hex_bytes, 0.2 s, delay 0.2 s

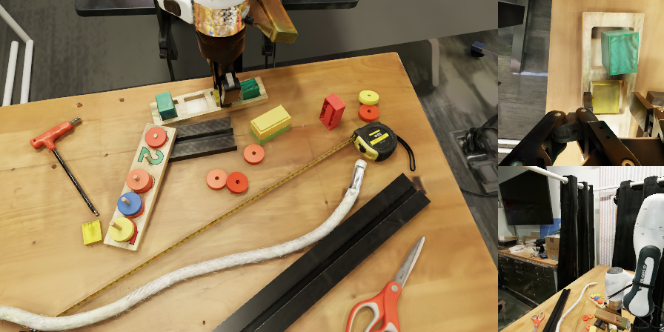R -47 572 443, -3 100 -3, 30 -2 -95, 38. Camera 601, 0 89 46, 100 0 0

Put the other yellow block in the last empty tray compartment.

74C883705800800800852
